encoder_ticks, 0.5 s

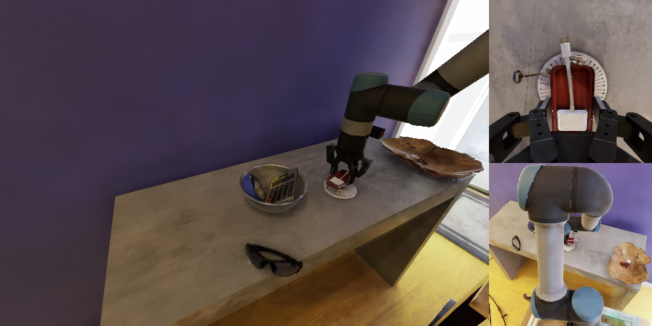R joints -167 -67 123 -146 -90 96, 446 239 59, 0 0 -100, -99 -11 0, 47. Camera 120 759 452, 75 -39 -54, -47 -88 -2
145,1289,3443,387,1025,3142,47

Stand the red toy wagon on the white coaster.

145,1292,3444,384,1025,3142,12
